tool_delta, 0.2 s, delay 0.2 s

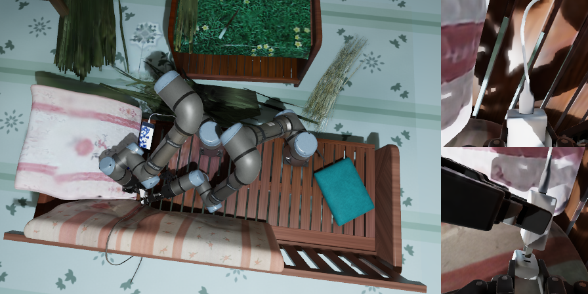R -376 1650 142, -86 36 -36, 33 93 13, 27. L -402 1655 195, 32 91 -27, 93 -26 25, 38. Camera 1750, 0 97 25, 100 0 0

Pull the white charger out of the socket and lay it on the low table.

R500500500500500500473 L507500497500500500462
